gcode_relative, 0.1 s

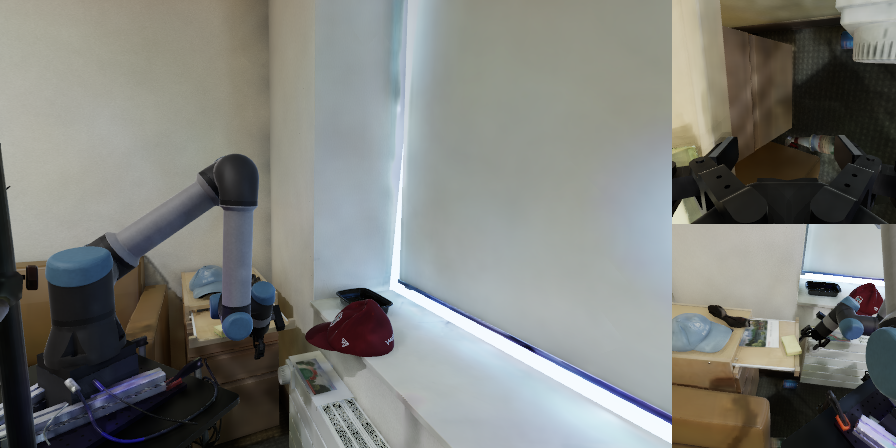R 497 -60 -68, 30 40 -86, -52 -69 -50, 85. Camera -388 -829 530, 88 45 -13, 45 -89 2

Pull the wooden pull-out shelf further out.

G91 G1 X9.5 Y13.2 Z0.0 A0.0 B0.0 C0.0 S85.0
